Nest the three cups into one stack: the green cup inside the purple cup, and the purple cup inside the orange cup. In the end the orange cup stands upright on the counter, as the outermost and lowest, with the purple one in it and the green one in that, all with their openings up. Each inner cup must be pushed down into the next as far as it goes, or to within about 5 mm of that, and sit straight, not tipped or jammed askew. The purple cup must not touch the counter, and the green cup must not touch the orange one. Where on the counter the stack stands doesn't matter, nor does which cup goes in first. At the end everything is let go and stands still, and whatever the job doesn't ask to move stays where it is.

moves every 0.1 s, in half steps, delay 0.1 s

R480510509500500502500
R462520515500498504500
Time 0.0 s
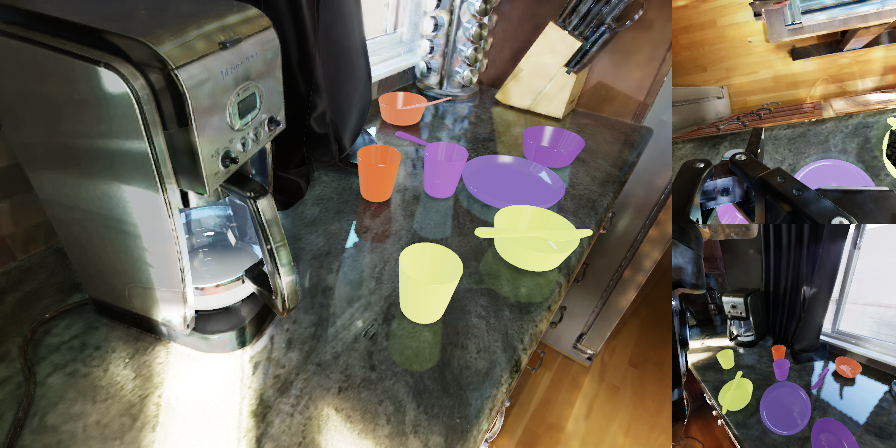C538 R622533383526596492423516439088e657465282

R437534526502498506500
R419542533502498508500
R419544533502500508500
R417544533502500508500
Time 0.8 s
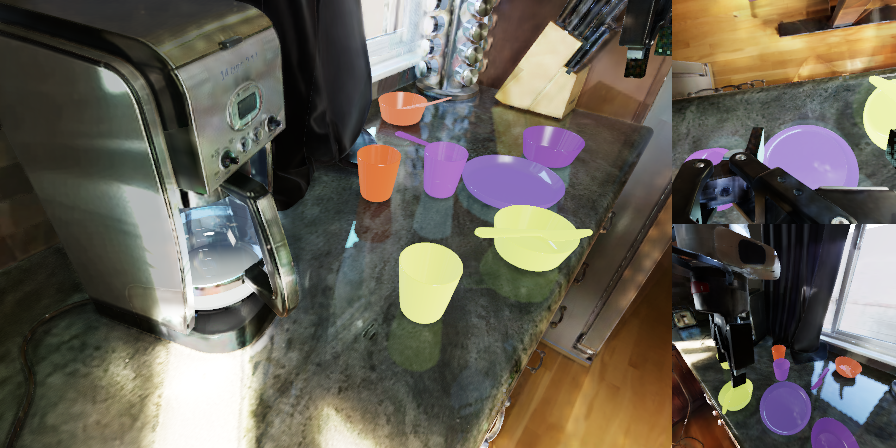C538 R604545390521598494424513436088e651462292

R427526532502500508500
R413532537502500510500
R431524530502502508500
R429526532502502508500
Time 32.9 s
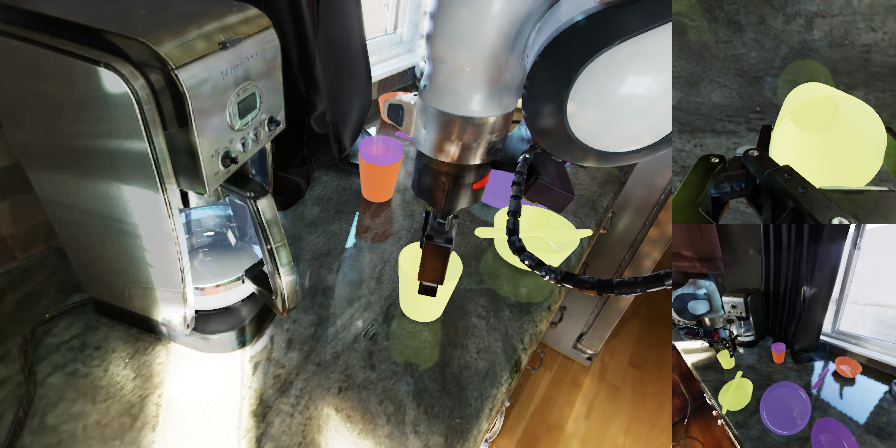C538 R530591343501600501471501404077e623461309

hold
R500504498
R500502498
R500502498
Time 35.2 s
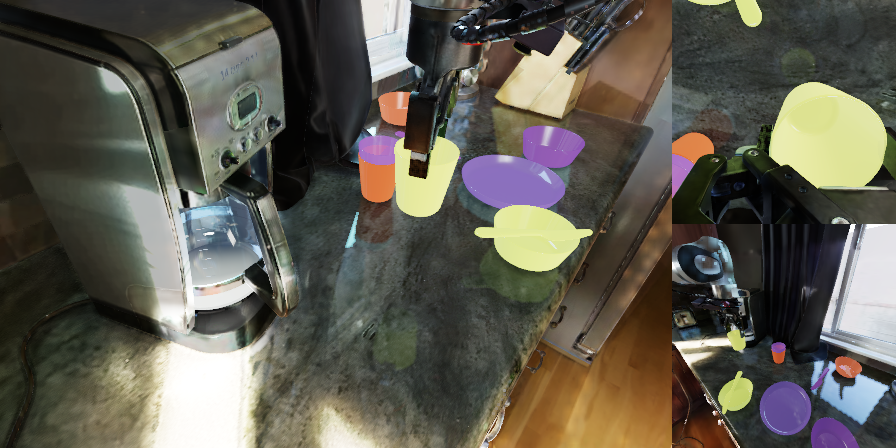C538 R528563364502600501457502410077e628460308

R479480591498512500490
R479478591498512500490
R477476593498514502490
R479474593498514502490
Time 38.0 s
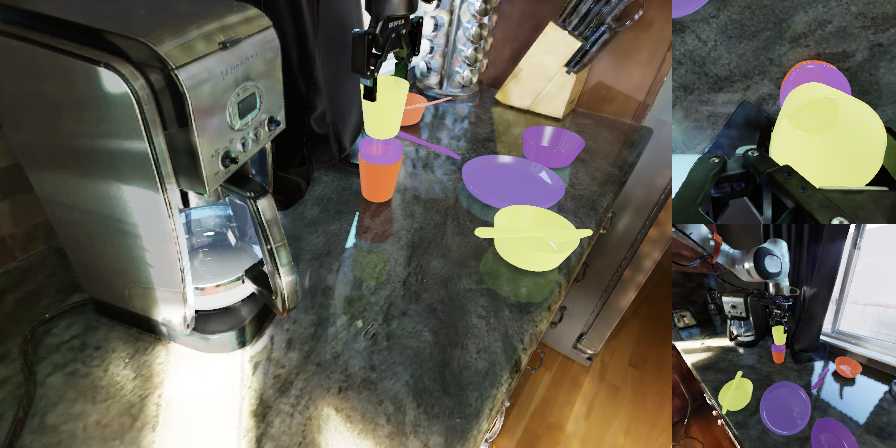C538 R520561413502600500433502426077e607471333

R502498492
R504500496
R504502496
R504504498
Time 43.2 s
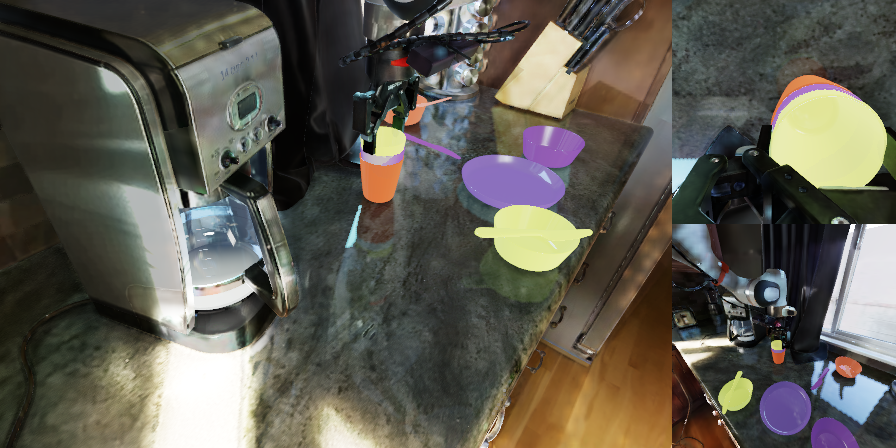C538 R521583411501600500433501426077e604474335

R498510502500502500512
R498510502500502500512
R498506502500502500505
R498494502
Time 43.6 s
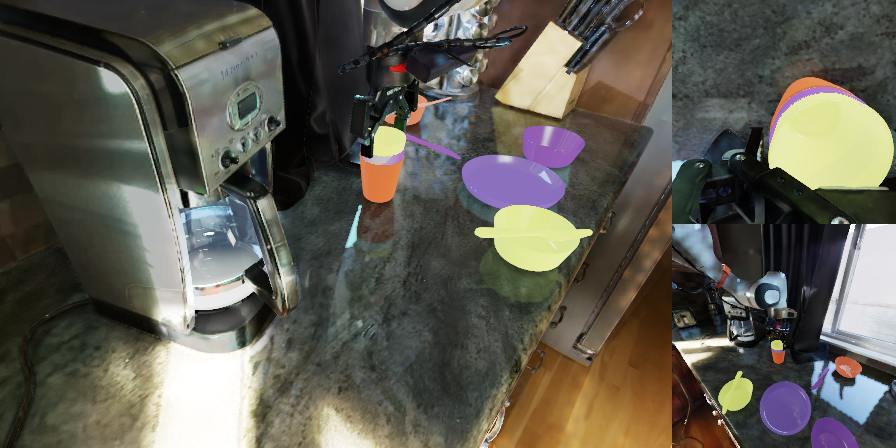C538 R521585411502600500433501426088e603474336

R498482502
R498478502
R500480500
R502486496
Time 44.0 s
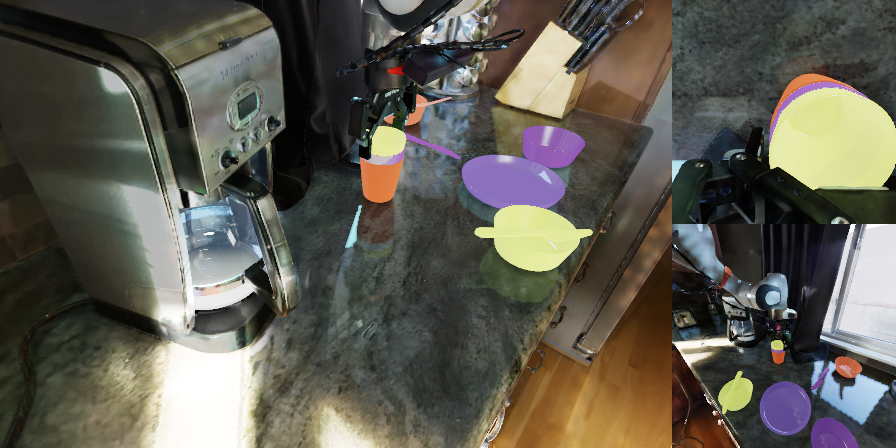C538 R520585412501600500433501426088e603475336

R506492494
R506496492
R508478492
R508458494
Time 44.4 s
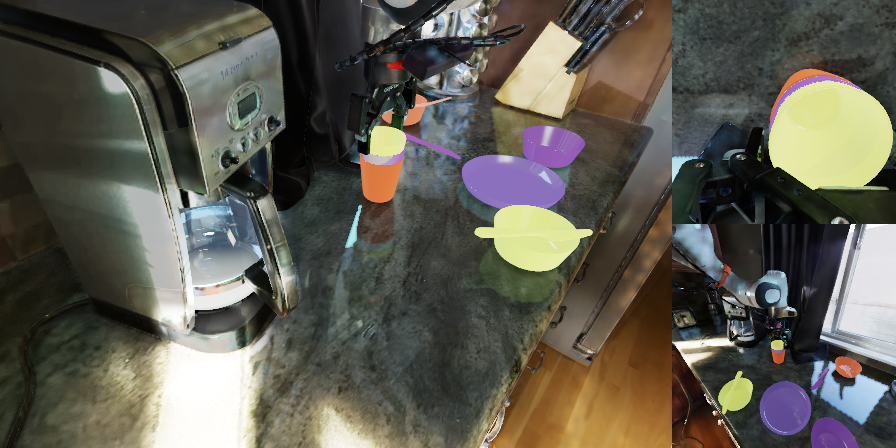C538 R520584412500600501433501426088e603474336

R506430496
R502408498
R500398500
R498398500
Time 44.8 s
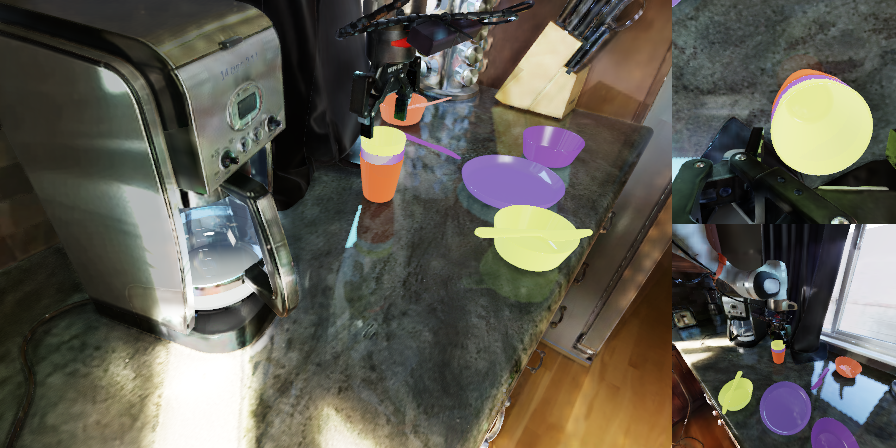C538 R521574411501600500433501426088e606472334

R498416500
R498434502
R498464502
R498486504
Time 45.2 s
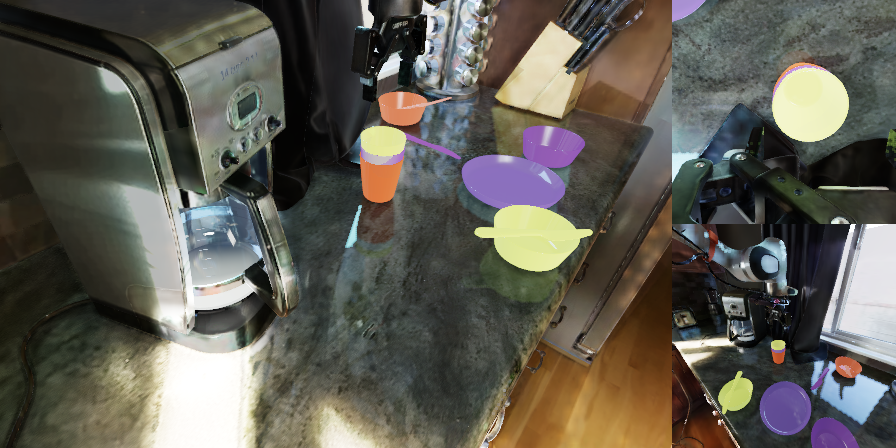C538 R521560411500600500433500426088e608470331

R498500504
R498506504
R496506504
R496504504
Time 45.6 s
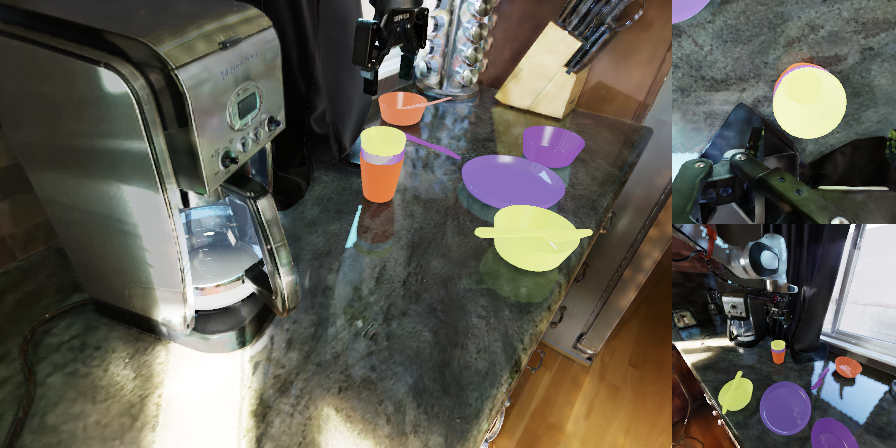C538 R521559411501600500433500426088e609470331

R496504504
R494504506
R496504506
R496502504
hold
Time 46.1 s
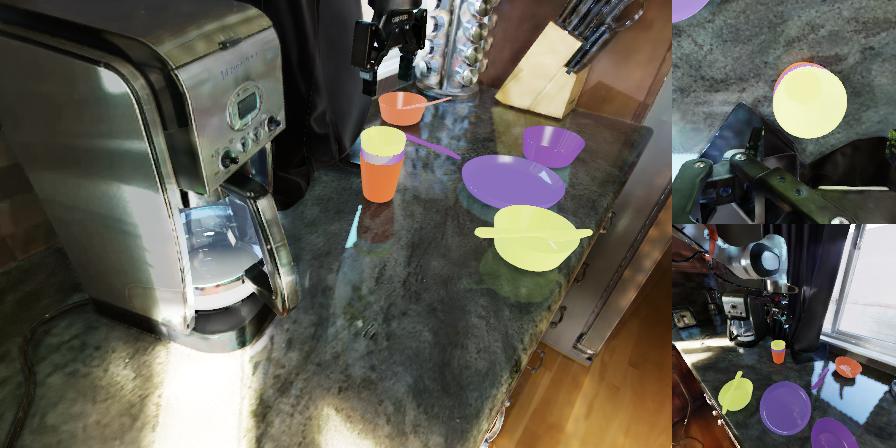C538 R521559411501600500433500426088e608470331

hold
hold
hold
hold
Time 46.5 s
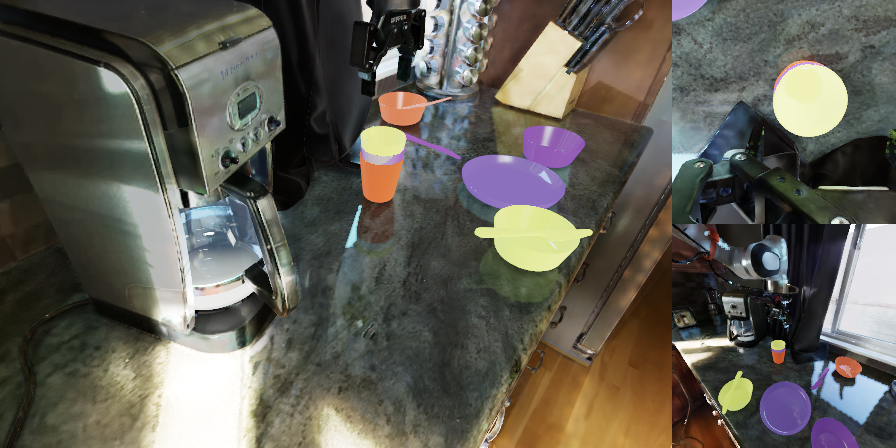C538 R520559411501600500433500426088e608470332

hold
hold
hold
hold
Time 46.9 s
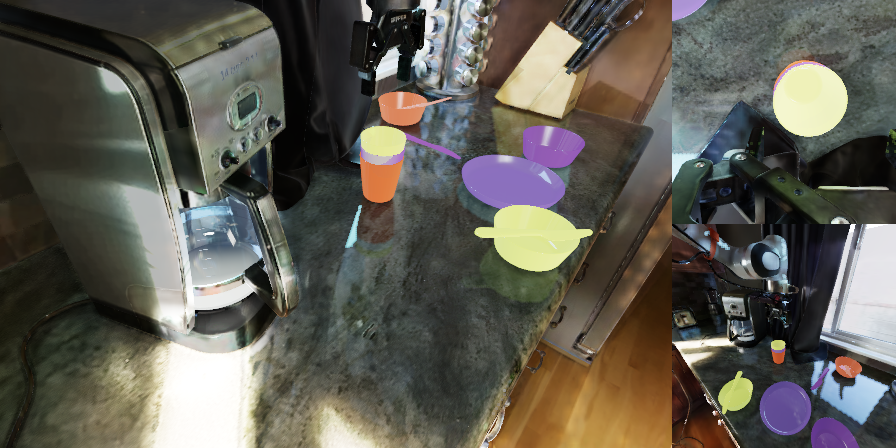C538 R520559411501600500433500426088e608470332

hold
hold
hold
hold
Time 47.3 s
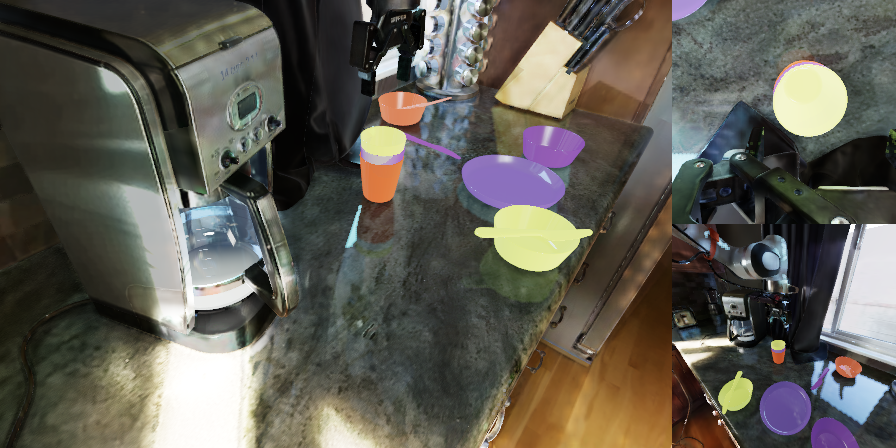C538 R520559411501600500433500426088e608470332

hold
hold
hold
hold
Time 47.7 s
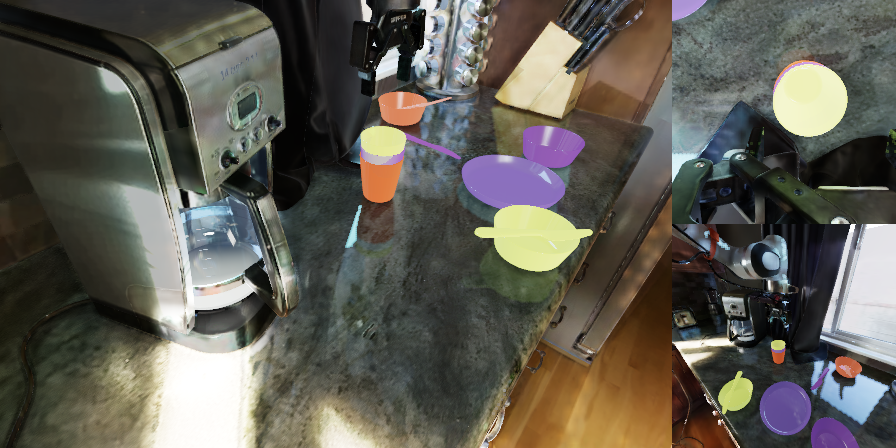C538 R520559411501600500433500426088e608470332

done
